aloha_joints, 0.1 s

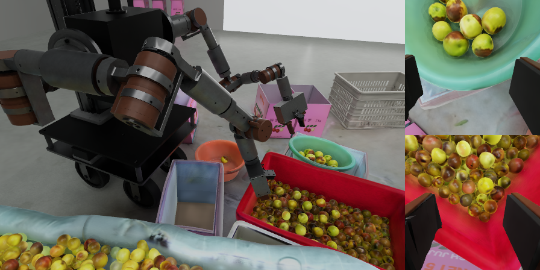R joints 1 80 130 64 -77 28 39, 676 -125 340, 30 18 -93, 48 -87 -1, 47. L joints -116 -81 118 -99 -6 95 -6, 726 322 340, 44 -3 -90, -52 -82 -23, 58. Torso joints 13. Base. Camera 741 -725 952, -35 75 -56, 90 43 0
[-2.030, -1.406, 2.052, -1.720, -0.109, 1.659, -0.098, 0.80, 0.020, 1.395, 2.268, 1.120, -1.347, 0.480, 0.672, 0.65, 0.013, 0.000, 0.000, 0.000]

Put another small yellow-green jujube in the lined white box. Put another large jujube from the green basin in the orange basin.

[-2.043, -1.417, 2.049, -1.686, -0.089, 1.635, -0.120, 0.80, -0.004, 1.400, 2.278, 1.085, -1.350, 0.465, 0.651, 0.64, 0.013, 0.000, 0.000, 0.000]
